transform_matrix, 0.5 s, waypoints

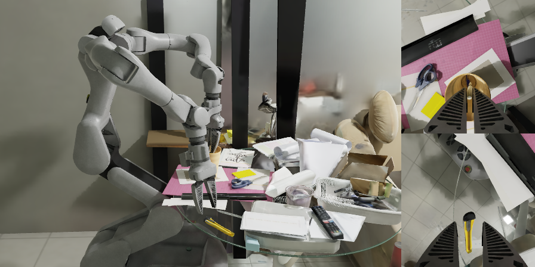R 416 -342 61, 16 -14 -98, 66 75 0, 56. L 396 25 125, -3 -4 -100, -94 35 1, 12. Camera 541 -1764 865, -10 93 -34, 99 10 0
right matrix: -0.734 0.660 0.158 0.416 0.647 0.751 -0.135 -0.342 -0.208 0.003 -0.978 0.061; gripper: 0.056
left matrix: -0.347 -0.938 -0.026 0.396 -0.937 0.348 -0.040 0.025 0.047 0.010 -0.999 0.125; gripper: 0.012

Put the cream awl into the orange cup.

right matrix: -0.734 0.661 0.158 0.415 0.647 0.750 -0.135 -0.341 -0.208 0.003 -0.978 0.061
left matrix: -0.347 -0.938 0.000 0.399 -0.938 0.347 0.003 0.022 -0.003 0.001 -1.000 0.099; gripper: 0.027
